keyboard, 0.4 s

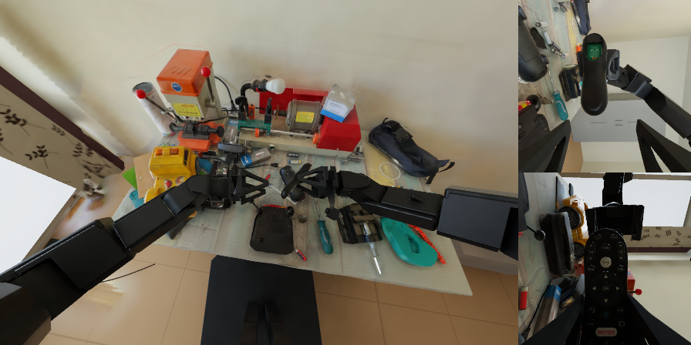R 125 438 220, -100 -3 8, 3 -100 -2, 41. L 15 417 187, 100 7 5, 7 -99 -8, 66. Base. Camera 594, 1 87 49, 100 -1 0

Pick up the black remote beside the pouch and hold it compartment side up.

R> d2 r3 i1 j1 x10 L> d13 f7 w1
